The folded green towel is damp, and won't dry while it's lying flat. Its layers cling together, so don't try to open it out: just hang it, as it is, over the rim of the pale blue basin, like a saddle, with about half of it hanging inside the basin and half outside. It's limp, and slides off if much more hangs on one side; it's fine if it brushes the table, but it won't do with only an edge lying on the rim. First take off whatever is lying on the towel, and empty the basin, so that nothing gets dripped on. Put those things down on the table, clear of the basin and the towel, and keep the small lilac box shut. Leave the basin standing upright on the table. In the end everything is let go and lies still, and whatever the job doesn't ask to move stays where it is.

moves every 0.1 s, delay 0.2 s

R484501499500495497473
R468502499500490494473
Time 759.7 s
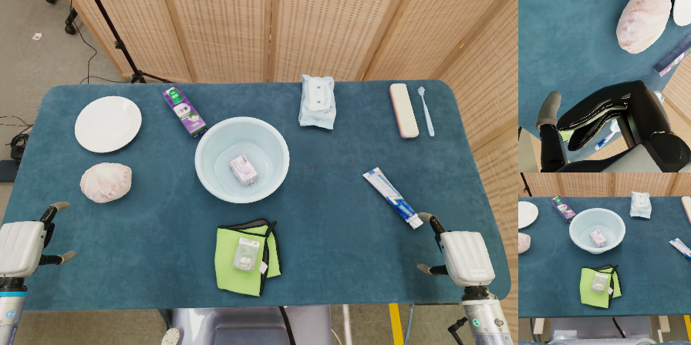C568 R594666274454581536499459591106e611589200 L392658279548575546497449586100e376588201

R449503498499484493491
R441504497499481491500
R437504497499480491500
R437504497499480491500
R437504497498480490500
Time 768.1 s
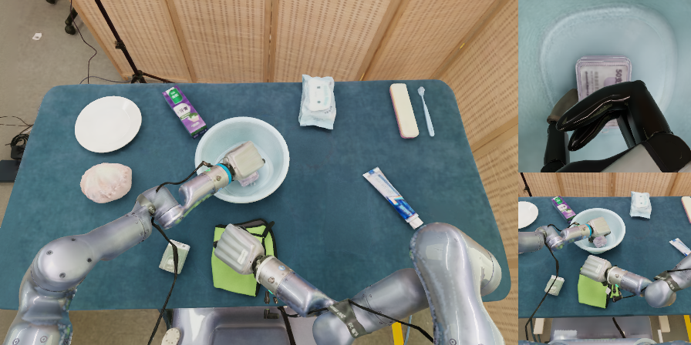C568 R489680271493599489413499550066e563592256 L488690329500600500585500552057e429603255

hold
hold
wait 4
R500510499 L499484501
R500520499 L499467501
R501521499 L500455500
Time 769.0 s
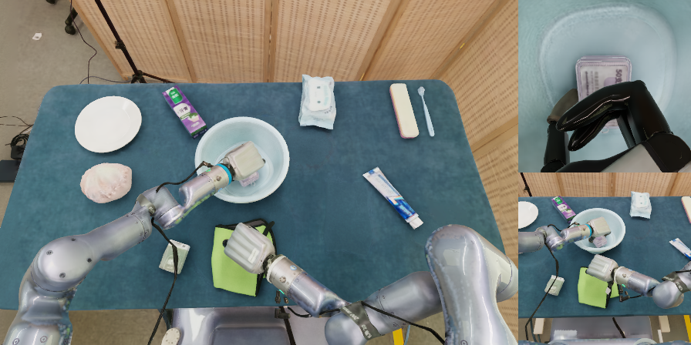C568 R493680271492599489414499551066e567592255 L489690329500600500585500552057e429603255

R500516499 L500453497
R500512500 L485456489498496499490
R500511499 L469459482499494499490
R500507499 L452478474499492499490
R501504498 L446492472500493500490
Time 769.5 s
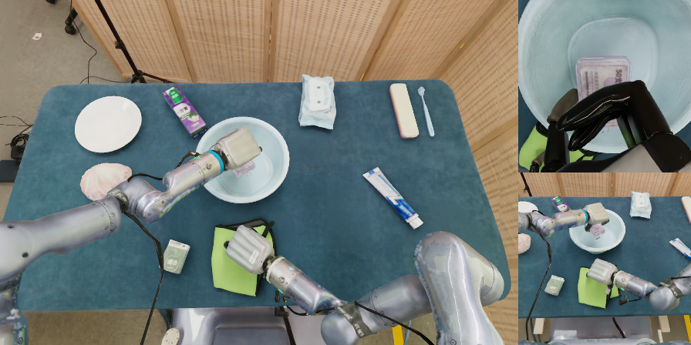C568 R493688271492599489414498551066e567599254 L486669328500600501585500553057e421583257

R508503498499498499500 L442503468499493500490
R514503498499495499500 L442503470499492500490
R524503498500492499500 L445514471499492500490
R531503499501490499500 L448524473500493500490
R534504500501489498500 L454537474500493500490
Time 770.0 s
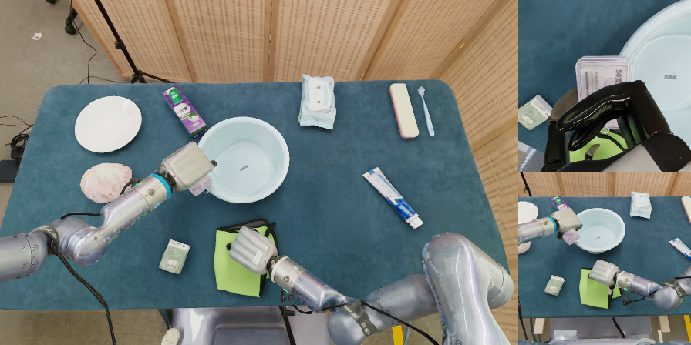C568 R494689271491599488412498548066e569598253 L459664314500600500577500564057e406569248

R534503500501488498500 L459543477500493500490
R534503499501488498500 L476542484499496500490
R535503499502488497500 L489537493
R534503499502488498500 L499528498
R534503499501488498500 L500524498
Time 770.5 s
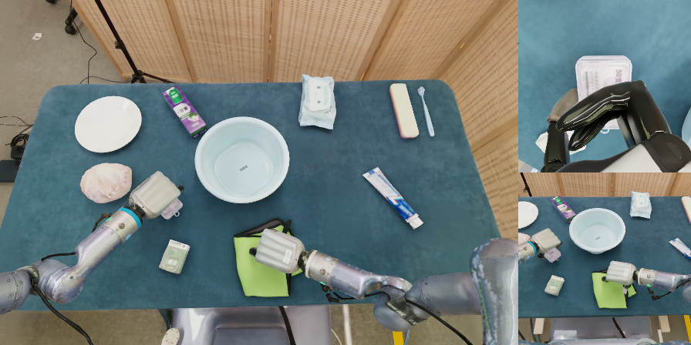C568 R509689270492599486405497531066e580590249 L436681303499600500569501572057e394582241

R533503499501487498500 L502513499
R532502499502487498500 L502504499
R528502499502489498500
R523502498501492499500
R513502499500496499500 L501500500500499499536
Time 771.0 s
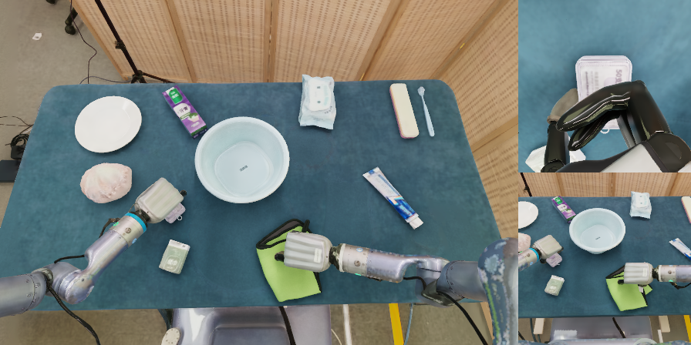C568 R524689270496599486401498511066e582586249 L436691302499600500569500572057e395591241

R504502498 L501500500500499499536
R501502499 L501500500500500500525
R501502499 L501501499500500500507
R501502499
R501502499
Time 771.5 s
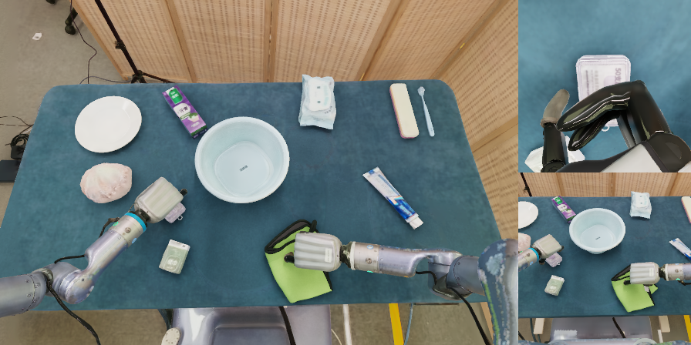C568 R530689270498599486400498505066e582586249 L436690303500600500569500572081e395590241

R501502499
R501502499
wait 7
R499489502 L500483500
R497478504 L500467500
R494478509502508497465 L492456498502498500500
R492486511503517493465 L483455492502496501500
R491491512501522492491 L466460483504489501500
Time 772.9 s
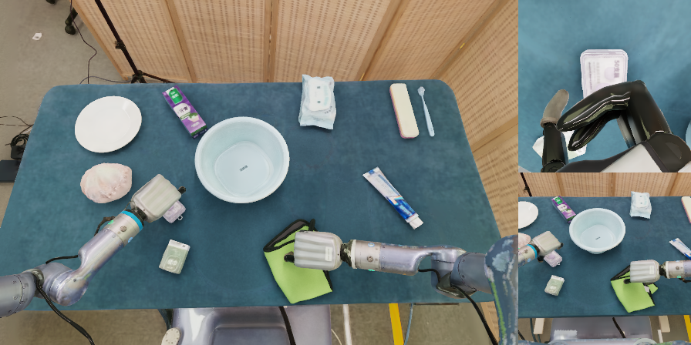C568 R529685270500599487400500506054e581581249 L436682302500600501568499573081e393584240

R491493514501524492500 L454465477507484502500
R491495512501524492500 L455474476505485501500
R490496509499525493500 L463477480505487501500
R489497510499525493500 L479487490503493501500
R488497511501525492500 L493497496
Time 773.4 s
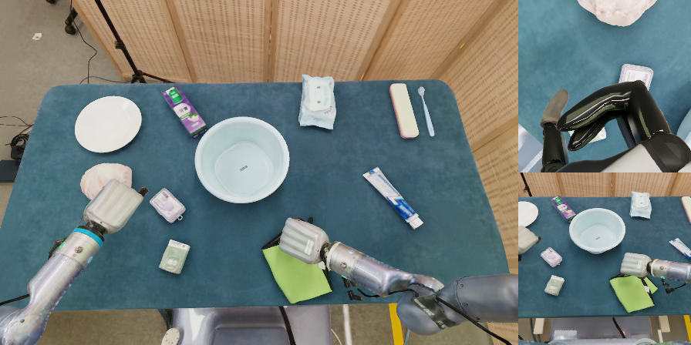C568 R526682276512599491410515541027e581574248 L418664293497600509553494585082e387570230

R490498511501524491500
R490497511501523491500
R490496511502522491500
R489497511503522491500
R493498506502513495500
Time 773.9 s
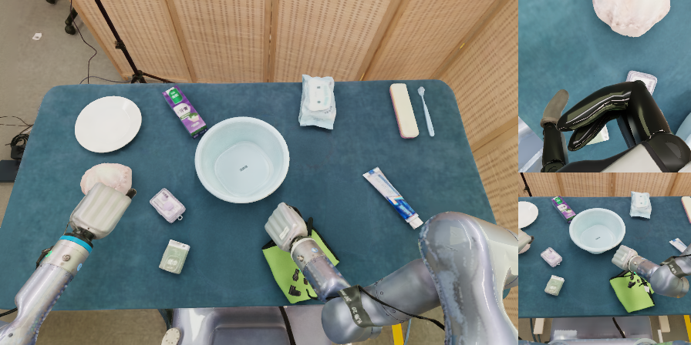C568 R521680282523596485438526574027e557576258 L415662291496599510549493587082e385569227

R496499500500504499500
hold
hold
R499499501
R499499501
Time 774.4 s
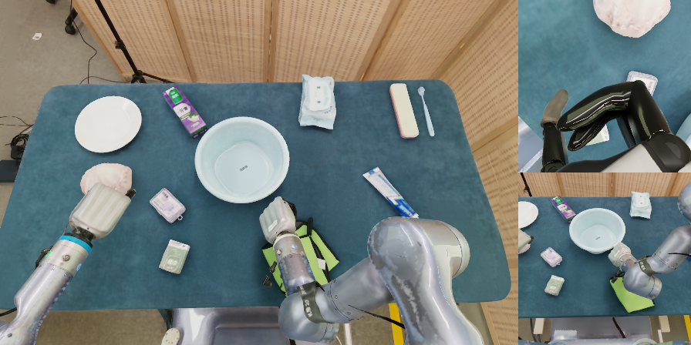C568 R519680284527595483452528583027e544579259 L415662291496599510549493587082e385569227

R500499501
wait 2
R500511501
R500522501
R501526499
R501523499
R501518499
R501515497
R501509499497500499500
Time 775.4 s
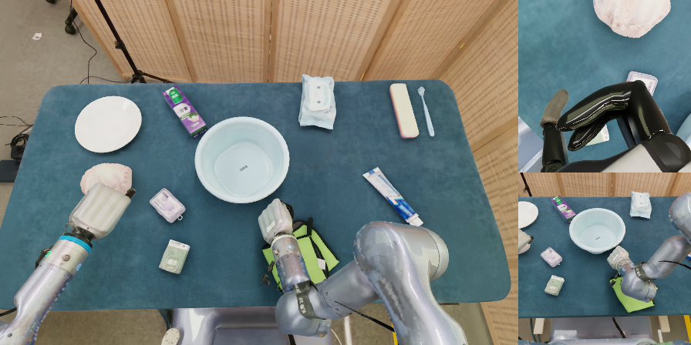C568 R518689285526595484452527583027e543586259 L415662291496599510549493587082e385569227

R501505500495500497500
R500502501493500496492
R499502502492500496492
R499503501490501496493
R499503500489501495500
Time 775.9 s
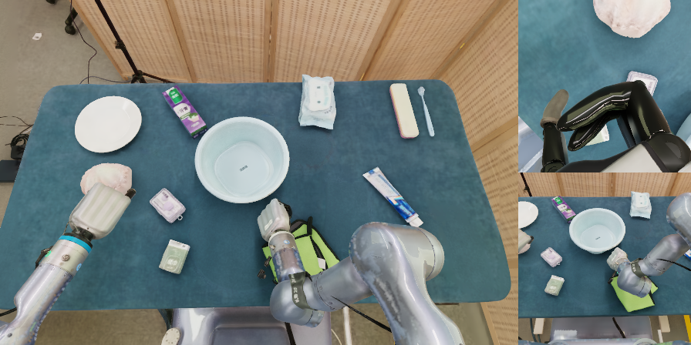C568 R518692286531592478453536581024e541585259 L415662291496599510549493587082e385569227

R499501499493501497483
R500500497497501500484
R500498498
R501496499
R501497499
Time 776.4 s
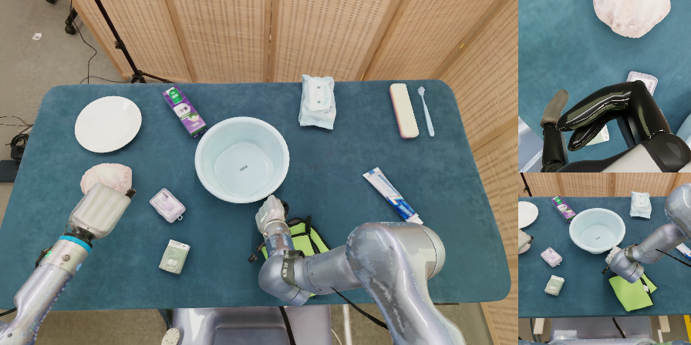C568 R518692286536588467455547577008e539580258 L415662291496599510549493587082e385569227

hold
R499490500502498501496
R498480502504497502496
R496476507510492506496
R494477510515488510496
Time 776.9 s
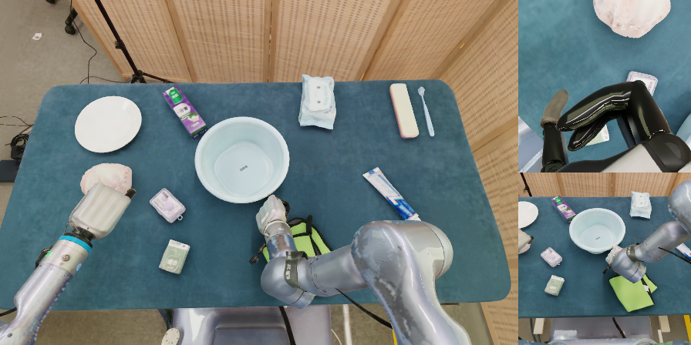C568 R518689286535588469454545576008e540578258 L415662291496599510549493587082e385569227

R499488506510492506496
R502496503503498501496
hold
hold
hold
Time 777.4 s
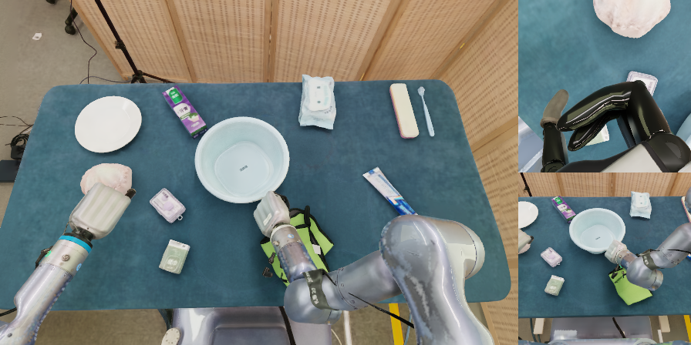C568 R516682289529595486442529576008e547577259 L415662291496599510549493587082e385569227

hold
R496489505501500501496
R492477511
R487469516502500501496
R486468516502500502496
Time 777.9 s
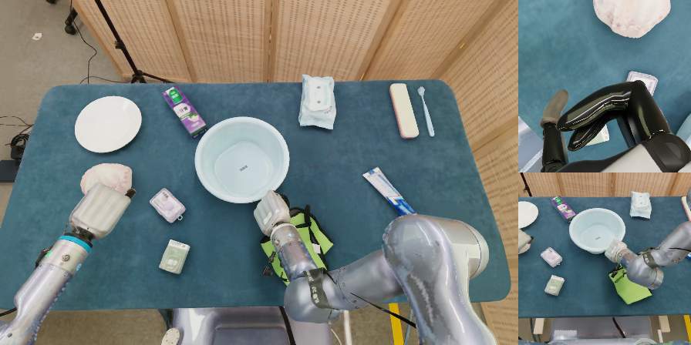C568 R515679290529595486442529576008e547574258 L415662291496599510549493587082e385569227

R484471520
R484475524
R480483528
R479491530
R478499530
